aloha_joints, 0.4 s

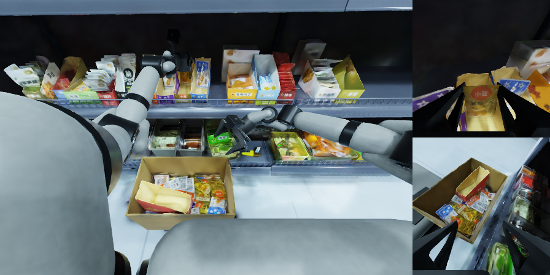R joints -43 38 -55 -86 15 -19 -68, 463 8 -54, -28 75 -60, 85 48 20, 83. L joints -43 13 -9 -68 28 28 -13, 799 161 126, 90 -34 -26, -34 -94 5, 57. Torso joints 193. Base. Camera 66 62 391, 70 1 -72, 1 -100 -1
[-0.758, 0.224, -0.153, -1.183, 0.494, 0.491, -0.229, 0.63, -0.756, 0.670, -0.962, -1.508, 0.262, -0.328, -1.179, 0.93, 0.193, 0.000, 0.000, 0.000]

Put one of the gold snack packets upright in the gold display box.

[-0.758, 0.227, -0.154, -1.181, 0.494, 0.498, -0.230, 0.59, -0.756, 0.670, -0.962, -1.508, 0.262, -0.328, -1.179, 0.93, 0.193, 0.000, 0.000, 0.000]
